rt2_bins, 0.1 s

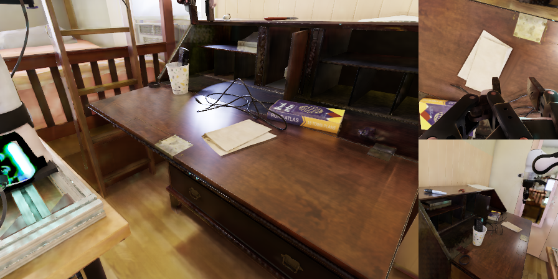R 373 -246 275, -6 -18 -98, -18 97 -17, 33. Camera -34 -629 284, 65 59 -48, 67 -75 -2

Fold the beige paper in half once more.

0 127 126 118 131 128 140 152
